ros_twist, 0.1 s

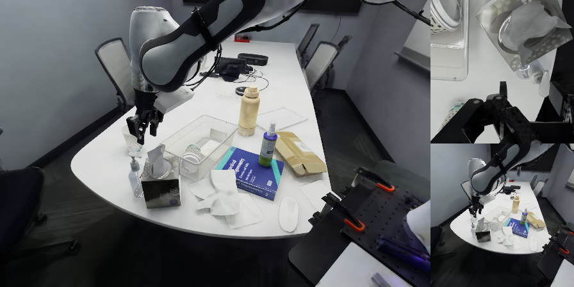R 675 381 227, 12 11 -99, -44 90 5, 52. Camera 131 572 597, 62 -53 -58, -63 -78 4

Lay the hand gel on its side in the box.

twist: {linear: {x: -0.006, y: 0.048, z: 0.000}, angular: {x: -0.05, y: -0.11, z: 0.58}}
gripper: {position: 0.052}
